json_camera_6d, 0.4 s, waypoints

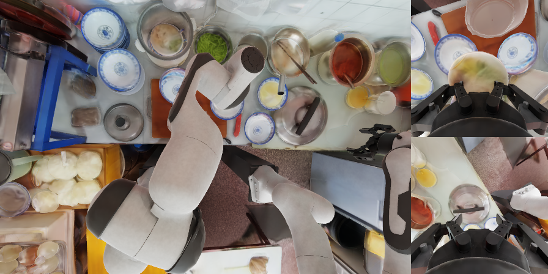R 596 14 716, -14 -9 99, -59 81 -1, 85. L 64 -237 782, -18 -12 98, -93 -30 -21, 63. Camera 969, 14 9 -99
{"right": {"position": [0.596, 0.014, 0.716], "rotation": [0.797, 0.581, 0.167, -0.587, 0.809, -0.015], "gripper": 0.085}, "left": {"position": [0.064, -0.237, 0.782], "rotation": [-0.313, 0.948, 0.058, -0.933, -0.296, -0.205], "gripper": 0.063}}

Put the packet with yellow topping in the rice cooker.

{"right": {"position": [0.596, 0.014, 0.716], "rotation": [0.797, 0.581, 0.165, -0.587, 0.809, -0.015], "gripper": 0.085}, "left": {"position": [-0.044, -0.335, 0.708], "rotation": [-0.309, 0.948, 0.077, -0.942, -0.293, -0.166], "gripper": 0.023}}
